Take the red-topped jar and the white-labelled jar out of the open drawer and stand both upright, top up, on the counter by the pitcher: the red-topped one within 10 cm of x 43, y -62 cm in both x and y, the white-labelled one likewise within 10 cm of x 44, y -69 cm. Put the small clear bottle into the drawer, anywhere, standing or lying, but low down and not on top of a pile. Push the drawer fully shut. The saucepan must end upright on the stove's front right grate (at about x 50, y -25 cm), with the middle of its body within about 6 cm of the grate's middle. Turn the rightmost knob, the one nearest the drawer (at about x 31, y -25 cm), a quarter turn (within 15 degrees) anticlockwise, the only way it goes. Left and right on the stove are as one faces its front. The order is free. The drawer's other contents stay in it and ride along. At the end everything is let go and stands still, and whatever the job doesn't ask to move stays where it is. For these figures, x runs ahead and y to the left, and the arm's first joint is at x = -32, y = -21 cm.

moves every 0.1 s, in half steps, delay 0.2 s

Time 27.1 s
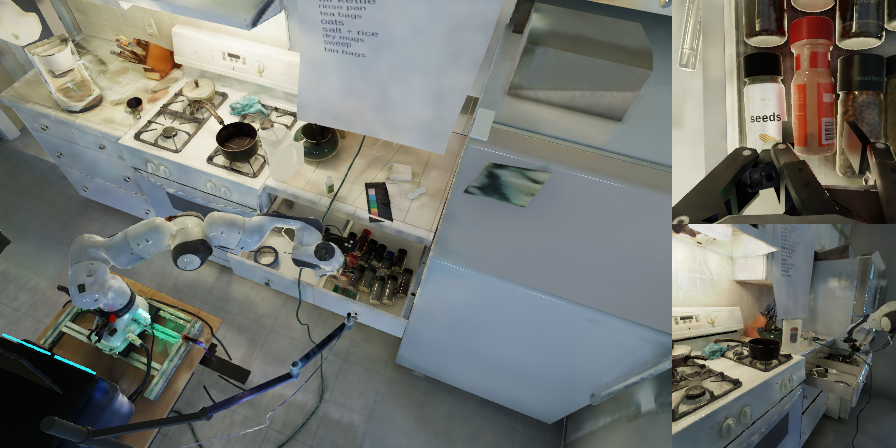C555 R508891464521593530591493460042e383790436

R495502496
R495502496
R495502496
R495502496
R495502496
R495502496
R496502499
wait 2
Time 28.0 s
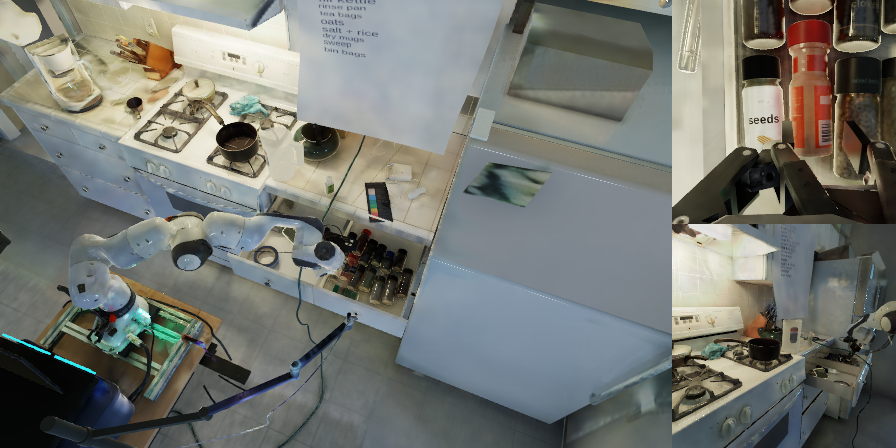C555 R508891464521593530591493460042e383790436

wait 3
R503508503
R507520505
R510528508
R512534509
R517534511
R519532511
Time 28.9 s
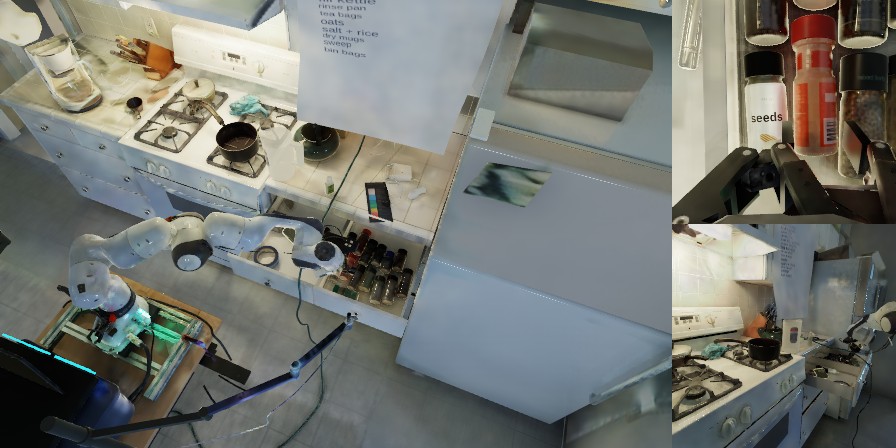C555 R507893464520593530591493460042e383791436

R521528512
R522526510
R521520508
R516522508
R516524508
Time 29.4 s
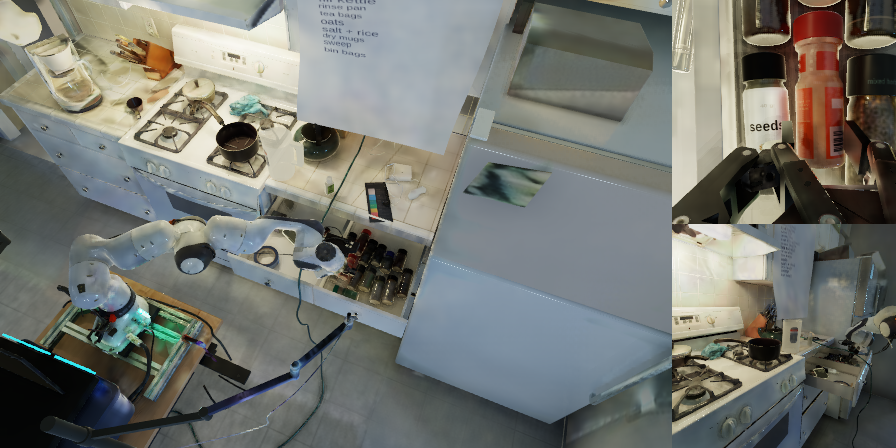C555 R508897465520594529591493459042e383797436

R514522507
R514516507
R511512506
R511508506
R509506505
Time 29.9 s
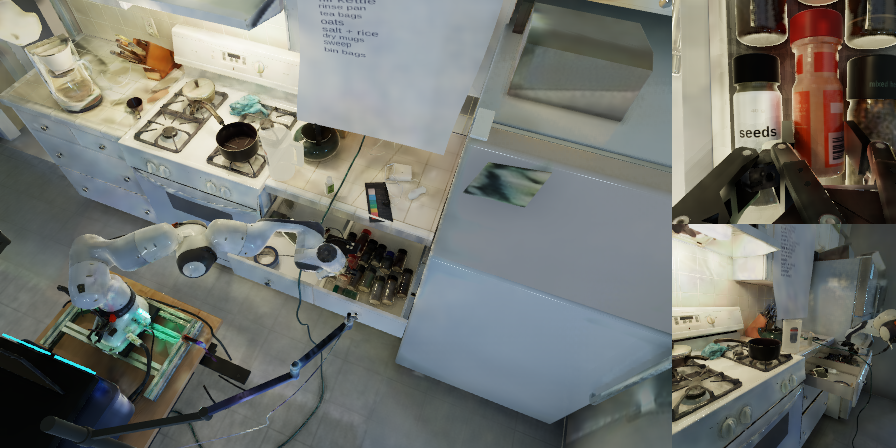C555 R509900466520594529591493459042e383801435

R509506505
R509504505
R509502505
R506498507
R505496504
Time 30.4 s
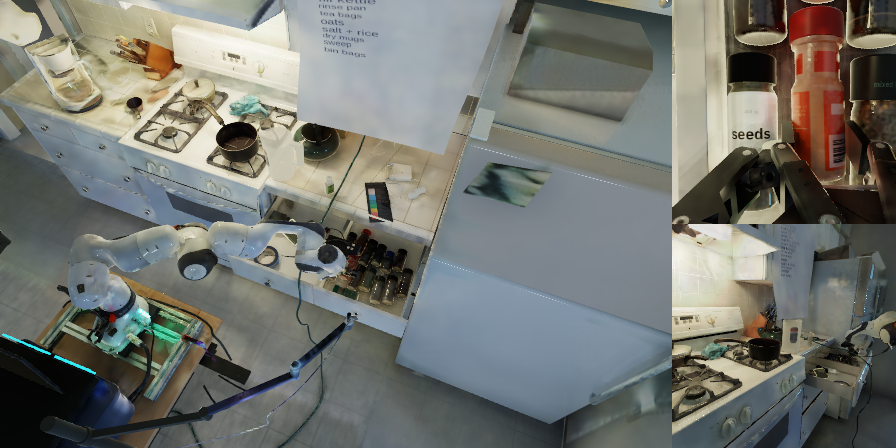C555 R510901466520593529591493459042e383804435

R503494503
R502494501
R498496499
hold
hold
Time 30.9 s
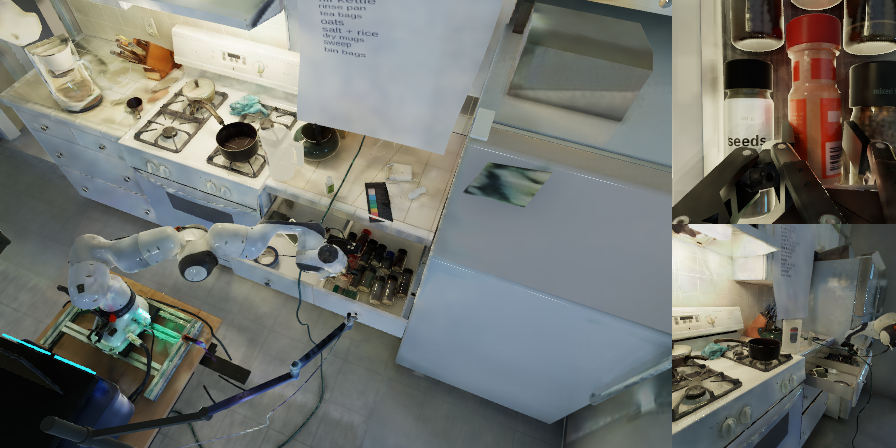C555 R511901467521593530591492460042e383805434

hold
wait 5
R500496500
R500494500
R500496500
hold
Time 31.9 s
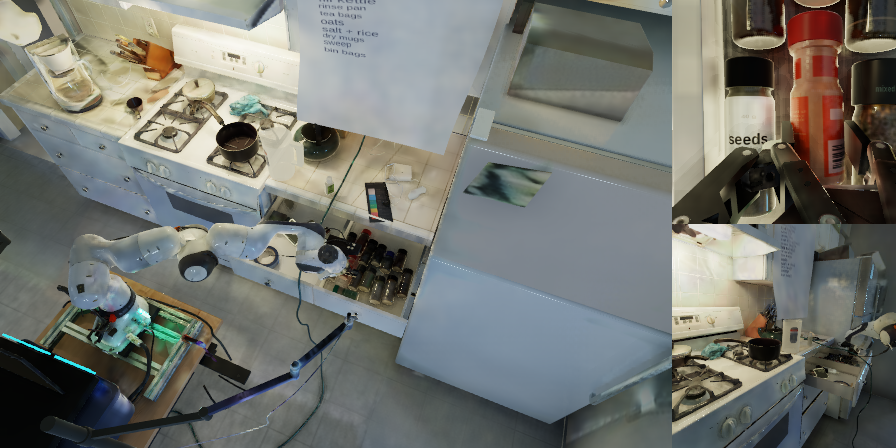C555 R510901466520593530591493460042e384805434

hold
hold
hold
hold
hold
